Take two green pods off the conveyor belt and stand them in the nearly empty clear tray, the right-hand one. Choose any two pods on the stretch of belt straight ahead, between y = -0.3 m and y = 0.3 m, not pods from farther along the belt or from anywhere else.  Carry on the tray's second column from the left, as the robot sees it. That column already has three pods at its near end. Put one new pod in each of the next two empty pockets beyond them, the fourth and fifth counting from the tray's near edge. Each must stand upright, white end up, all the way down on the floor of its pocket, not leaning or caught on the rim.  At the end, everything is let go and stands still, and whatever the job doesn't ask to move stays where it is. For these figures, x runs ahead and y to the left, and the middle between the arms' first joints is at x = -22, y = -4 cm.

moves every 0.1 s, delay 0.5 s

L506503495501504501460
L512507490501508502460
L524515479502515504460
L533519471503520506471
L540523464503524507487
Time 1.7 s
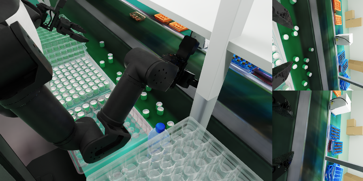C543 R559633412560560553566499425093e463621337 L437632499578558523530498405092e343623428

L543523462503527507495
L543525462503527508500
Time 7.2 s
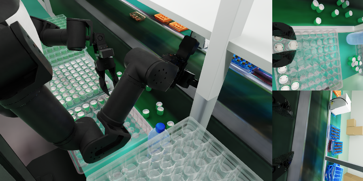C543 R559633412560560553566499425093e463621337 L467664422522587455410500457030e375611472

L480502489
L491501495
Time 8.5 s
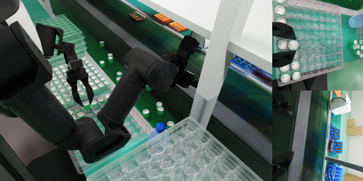C543 R559633412560560553566499425093e463621337 L442668409524587456412500453030e354612468

L501504499
hold
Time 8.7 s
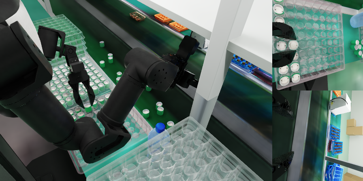C543 R559633412560560553566499425093e463621337 L443671409524587456412500453030e354612468

hold
hold
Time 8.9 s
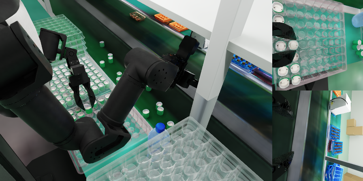C543 R559633412560560553566499425093e463621337 L443674409523587456412500453030e353613467

hold
L501500500500500500514
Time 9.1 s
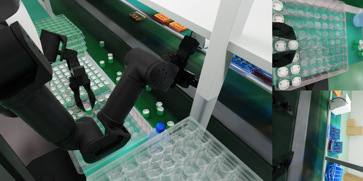C543 R559633412560560553566499425093e463621337 L443676409523587456412500453030e353613466

L500500500500500500514
L500499500500500500511
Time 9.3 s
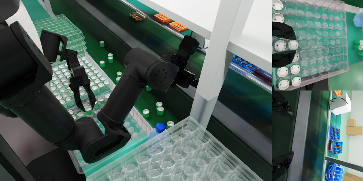C543 R559633412560560553566499425093e463621337 L443676409523587456412500453030e353613466

L500499500500500500505
hold
hold
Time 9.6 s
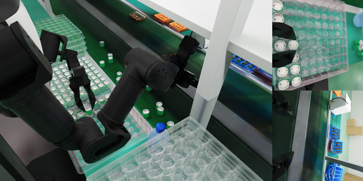C543 R559633412560560553566499425093e463621337 L443676409523587456412500453031e353613466

hold
L500491500
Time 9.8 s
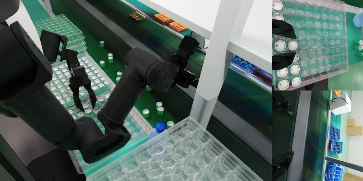C543 R559633412560560553566499425093e463621337 L443676409523587456412500453040e353613466

L500483501
L512478513
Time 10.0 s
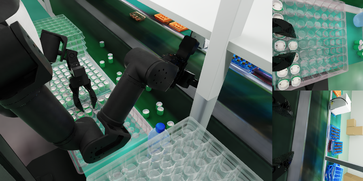C543 R559633412560560553566499425093e463621337 L443676409524587456412500453042e353613466

L523477525
L537485542501501499500
L543495550501502499500
L546500555502502499500
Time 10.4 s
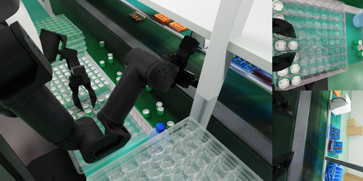C543 R559633412560560553566499425093e463621337 L443673409523587456412499453042e354613467

L545500553501503499500
L544500553501503499500
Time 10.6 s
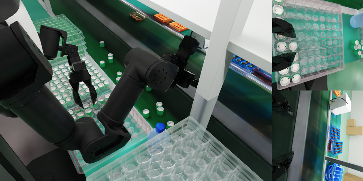C543 R559633412560560553566499425093e463621337 L445669411522586455411499454042e356612469

L544500554501504500500
L544501552501504500500
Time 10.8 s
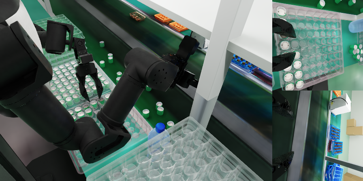C543 R559633412560560553566499425093e463621337 L450666416521586454410498456042e360611471

L544503551501504500500
L540506548500503500500
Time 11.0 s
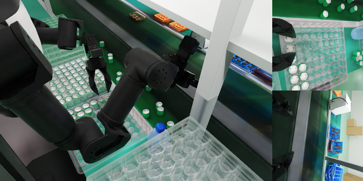C543 R559633412560560553566499425093e463621337 L458667427521586454409499458042e365609474

L539508547500502500500
L532508539
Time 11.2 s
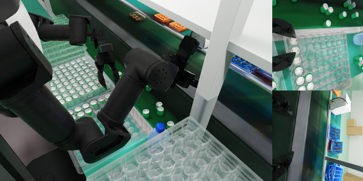C543 R559633412560560553566499425093e463621337 L467667437520586454408500461042e371608476

L527506532500501501500
L519505522
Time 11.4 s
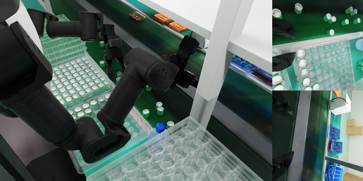C543 R559633412560560553566499425093e463621337 L476667448518587453407500464042e379605478

L513503516
L506502507
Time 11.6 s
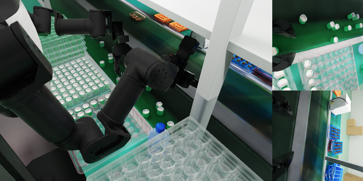C543 R559633412560560553566499425093e463621337 L486668460517586453405501468042e391602478

L501501502
hold
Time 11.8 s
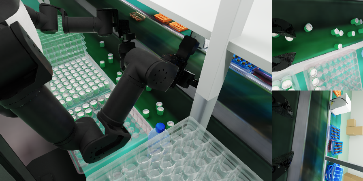C543 R559633412560560553566499425093e463621337 L493670467516586452405501469042e399599477

hold
hold
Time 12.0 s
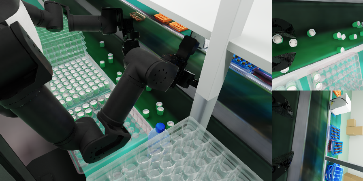C543 R559633412560560553566499425093e463621337 L496670471516586452405500470042e405596476

hold
hold
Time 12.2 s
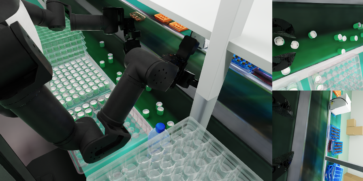C543 R559633412560560553566499425093e463621337 L497670473515586452405500469042e408595475

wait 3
L501509499
L502517497
L501523496
L501525498
L500520499
L500513500
